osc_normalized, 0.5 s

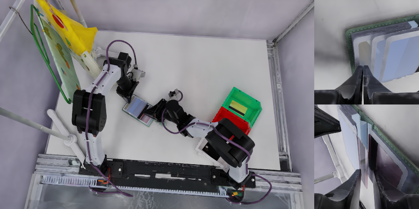R 280 115 24, 41 77 -49, -23 -43 -87, 14. L 334 211 25, -16 -27 -95, -45 -84 31, 0. Camera 44 49 966, 28 2 -96, 7 -100 0

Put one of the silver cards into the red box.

[0.020, 0.019, -0.003, -0.023, 0.024, -0.010, 0.65, 0.000, 0.000, 0.000, 0.000, 0.000, 0.000, 1.00]
